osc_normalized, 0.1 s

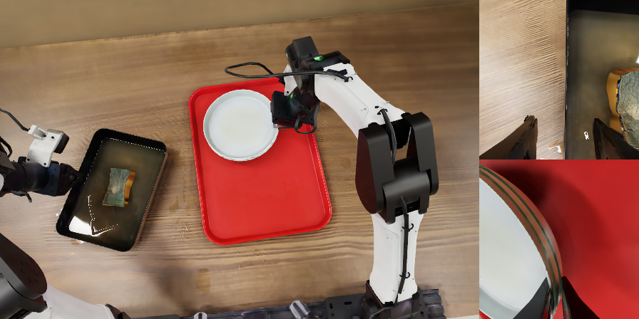R 433 -107 47, 2 33 -94, -12 -94 -33, 10. L 349 380 73, 31 -26 -92, -33 -93 16, 46. Camera 66 12 861, 33 -2 -94, -10 -99 -1

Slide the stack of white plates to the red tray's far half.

[0.015, 0.001, -0.008, -0.001, 0.004, 0.000, 0.91, 0.008, 0.004, 0.005, 0.002, -0.010, -0.003, 0.03]
